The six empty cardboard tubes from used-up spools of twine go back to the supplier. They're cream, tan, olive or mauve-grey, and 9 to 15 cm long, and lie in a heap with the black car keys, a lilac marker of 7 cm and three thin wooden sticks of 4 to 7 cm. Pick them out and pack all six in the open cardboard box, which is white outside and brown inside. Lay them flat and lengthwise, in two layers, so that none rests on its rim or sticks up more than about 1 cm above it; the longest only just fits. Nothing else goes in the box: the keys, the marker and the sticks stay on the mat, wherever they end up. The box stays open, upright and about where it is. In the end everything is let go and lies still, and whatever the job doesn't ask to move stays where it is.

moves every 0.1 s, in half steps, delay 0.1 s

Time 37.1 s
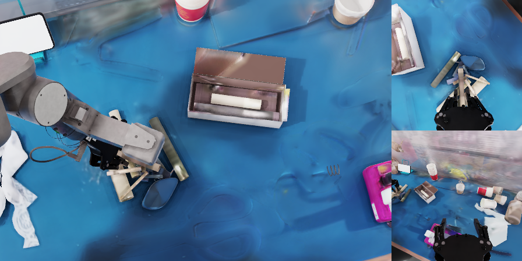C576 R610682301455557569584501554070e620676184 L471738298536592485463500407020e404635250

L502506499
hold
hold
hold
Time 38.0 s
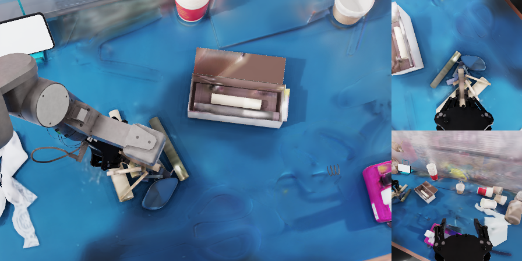C576 R610682301455557569584501554070e620676184 L471739298536592485463500407011e404636250

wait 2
L500488500500500500504
L500476500
L501468502
L502466504
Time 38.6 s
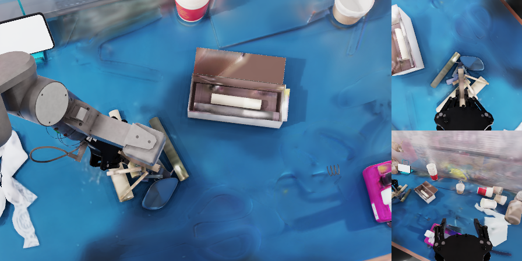C576 R610682301455557569584501554070e620676184 L471737297536592485462499407011e404634250

L501466502
L501466502
L501476502
L499488503
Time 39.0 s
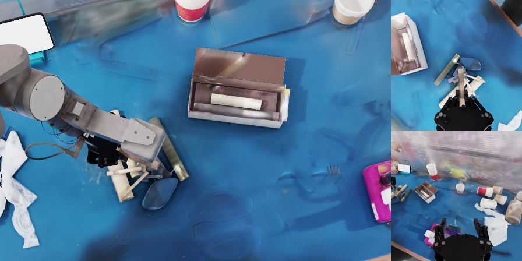C576 R610682301455557569584501554070e620676184 L471730298536592485462499407011e403632248

L498496501
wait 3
L509500511501498502500e506502508
L531504541505494507500e527512532
L566508574507490510500e554526560
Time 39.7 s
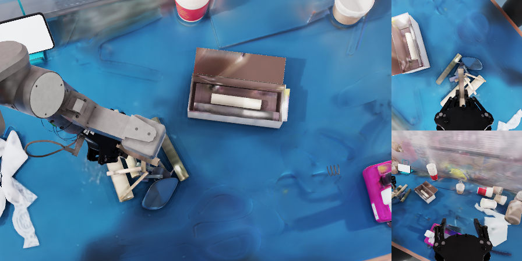C576 R610682301455557569584501554070e620676184 L473730301534593487465500406011e407633252

L605510595508486508500e578542578
L641508592506482504500e598554582
L659506574503478501500e608560571
L662502549498478496500e607560557
